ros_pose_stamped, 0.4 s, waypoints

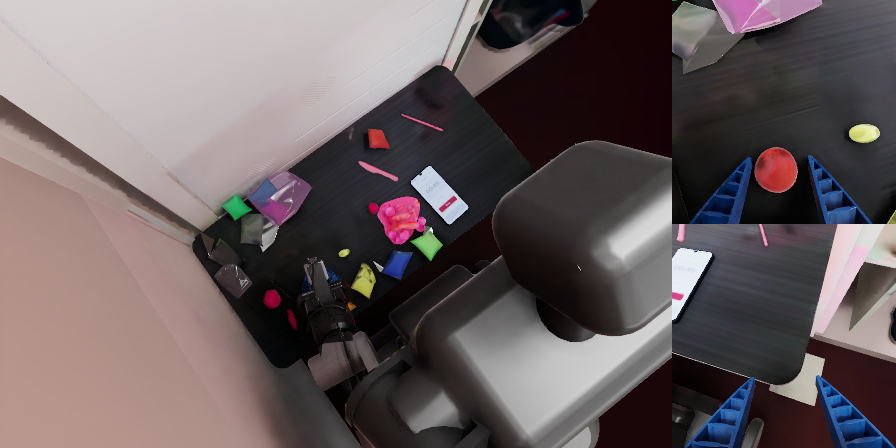R 126 -376 67, 63 23 -74, 34 -94 0, 53. L 244 196 16, 65 -18 -74, -26 -97 1, 47. Camera 155 207 1243, 13 -10 -99, -58 -81 0
right_pose: {position: {x: 0.1255, y: -0.3761, z: 0.0674}, orientation: {x: -0.920, y: -0.161, z: -0.353, w: 0.063}}
right_gripper: {position: 0.0532}
left_pose: {position: {x: 0.2444, y: 0.1959, z: 0.0156}, orientation: {x: 0.926, y: -0.120, z: 0.355, w: 0.050}}
left_gripper: {position: 0.0469}

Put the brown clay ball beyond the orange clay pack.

right_gripper: {position: 0.0531}
left_pose: {position: {x: 0.2420, y: 0.1958, z: 0.0639}, orientation: {x: 0.924, y: -0.123, z: 0.360, w: 0.047}}
left_gripper: {position: 0.0525}
